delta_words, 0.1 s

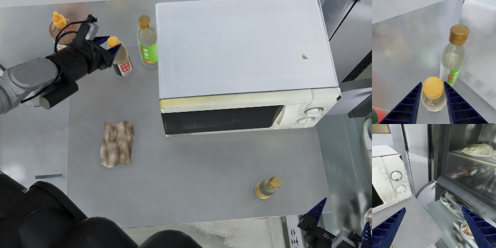R 371 881 79, 52 24 82, 85 -4 -52, 103. L -212 946 572, 51 47 72, 81 0 -58, 42. Camera 1124, 0 95 32, 100 0 0

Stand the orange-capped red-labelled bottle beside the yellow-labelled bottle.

L right 1 up 1 tipaway 0 close 42
